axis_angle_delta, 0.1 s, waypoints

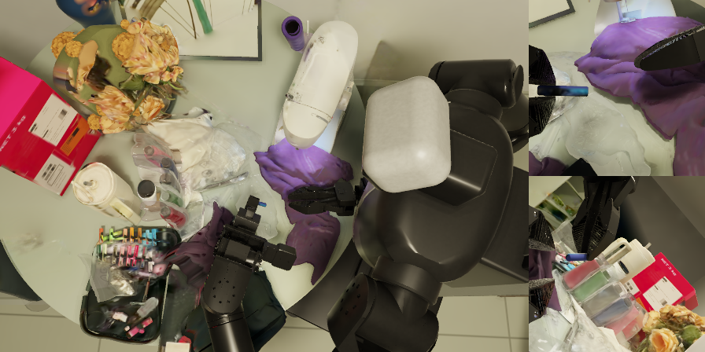R 234 21 152, 89 46 -1, 36 -71 -60, 27. L 328 78 174, 17 -60 -78, 3 79 -61, 9. Camera 192 287 1258, 12 -26 -96, -90 -43 0

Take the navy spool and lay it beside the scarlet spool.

right position: 0.7 0.5 -0.1; rotation: 0.89 0.12 -0.44 1.2; gripper: 2.8
left position: -0.4 -0.2 -0.2; rotation: -0.13 -0.72 -0.69 4.8; gripper: 0.0
